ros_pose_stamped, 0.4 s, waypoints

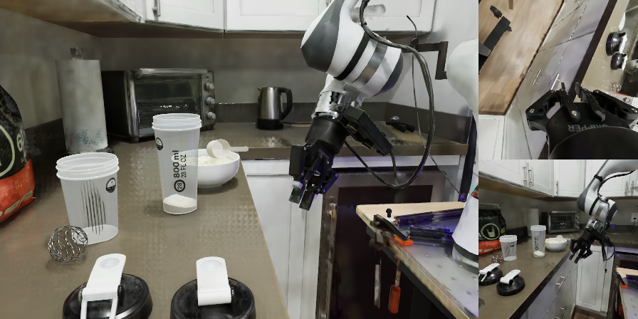R 371 -41 30, 42 40 -81, 69 44 58, 31. Camera 525 563 270, -6 -97 -25, -100 6 0
pose: {position: {x: 0.3714, y: -0.0408, z: 0.0299}, orientation: {x: 0.442, y: 0.843, z: 0.290, w: 0.099}}
gripper: {position: 0.0309}

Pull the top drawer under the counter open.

pose: {position: {x: 0.3979, y: -0.0783, z: -0.0688}, orientation: {x: 0.573, y: 0.731, z: 0.355, w: 0.101}}
gripper: {position: 0.0314}
